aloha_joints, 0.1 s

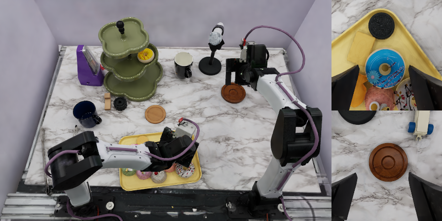R joints 4 103 80 -21 1 0, 477 -275 134, 71 4 -70, 6 -100 0, 86. L joints -68 98 50 -2 -28 -29, 207 -33 40, 65 -35 -67, -48 -88 -1, 83. Camera -165 16 955, 51 0 -86, 1 -100 0
[-1.190, 1.704, 0.869, -0.027, -0.494, -0.505, 0.97, 0.061, 1.803, 1.394, -0.366, 0.013, -0.007, 1.00]

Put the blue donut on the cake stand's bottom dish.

[-1.190, 1.727, 0.868, 0.000, -0.495, -0.508, 0.98, 0.061, 1.803, 1.394, -0.366, 0.013, -0.007, 1.00]
